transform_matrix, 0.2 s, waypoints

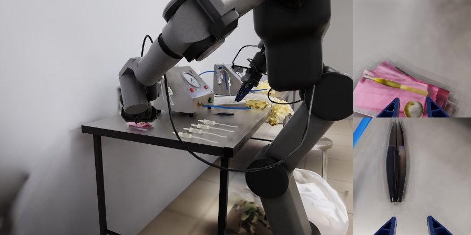R 219 -291 74, 44 30 -85, 56 -83 0, 27. L 458 168 33, 43 -73 -53, -86 -50 0, 22. Camera -117 952 265, 47 -86 -22, -88 -48 0
right matrix: 0.704 0.557 0.440 0.219 0.471 -0.830 0.299 -0.291 0.532 -0.003 -0.847 0.074; gripper: 0.027
left matrix: 0.263 -0.865 0.428 0.458 -0.461 -0.502 -0.732 0.168 0.847 -0.005 -0.531 0.033; gripper: 0.022

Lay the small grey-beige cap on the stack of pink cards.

right matrix: 0.704 0.558 0.440 0.219 0.471 -0.830 0.299 -0.291 0.532 -0.003 -0.847 0.074
left matrix: 0.263 -0.866 0.425 0.454 -0.464 -0.500 -0.732 0.172 0.846 -0.005 -0.533 0.042
